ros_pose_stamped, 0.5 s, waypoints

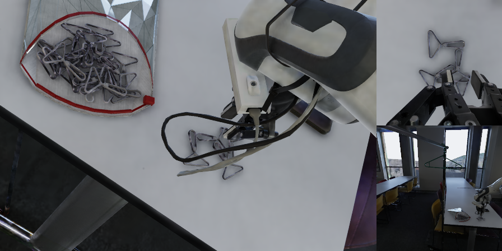R 618 -303 61, -1 2 -100, 99 -14 -2, 32. Camera 302 210 696, 38 -52 -76, -22 -85 47
pose: {position: {x: 0.6180, y: -0.3034, z: 0.0611}, orientation: {x: -0.754, y: -0.657, z: 0.000, w: 0.010}}
gripper: {position: 0.0315}

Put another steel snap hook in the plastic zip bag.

pose: {position: {x: 0.6214, y: -0.2886, z: 0.0266}, orientation: {x: -0.761, y: -0.649, z: -0.001, w: 0.000}}
gripper: {position: 0.0310}
